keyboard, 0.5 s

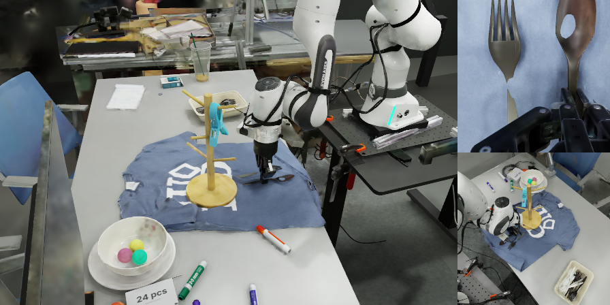R 112 869 1064, 1 100 0, 28 0 -96, 8. Camera 892, 0 58 81, 100 0 0

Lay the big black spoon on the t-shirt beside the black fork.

> x8
